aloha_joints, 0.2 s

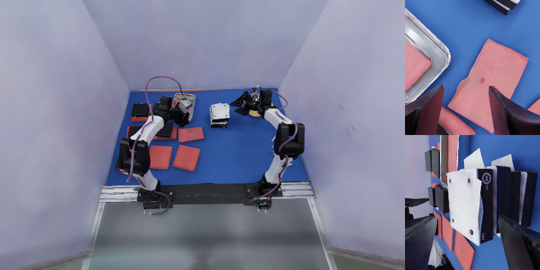R joints 0 109 77 -3 -46 44, 478 -172 164, 58 71 -40, 1 -50 -87, 71. L joints -13 98 74 -22 30 30, 412 133 144, 45 -63 -63, -82 -57 -2, 53. Camera -140 45 955, 47 -1 -88, -4 -100 0
[-0.231, 1.711, 1.286, -0.389, 0.532, 0.522, 0.61, -0.009, 1.904, 1.342, -0.046, -0.797, 0.767, 0.82]

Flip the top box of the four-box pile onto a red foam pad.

[-0.268, 1.818, 1.410, -0.371, 0.672, 0.543, 0.60, 0.003, 1.923, 1.311, 0.015, -0.785, 0.779, 0.83]
